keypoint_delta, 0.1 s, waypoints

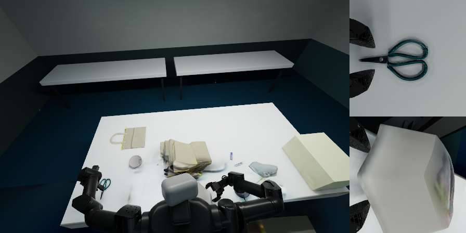R 253 1332 294, -49 84 -21, -39 0 92, 87. L -694 1288 331, 0 100 -5, 100 1 2, 42. Camera 1349, -2 73 68, 100 3 0

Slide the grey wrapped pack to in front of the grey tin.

R481499501508504497503504505 L500500501505500499496501499
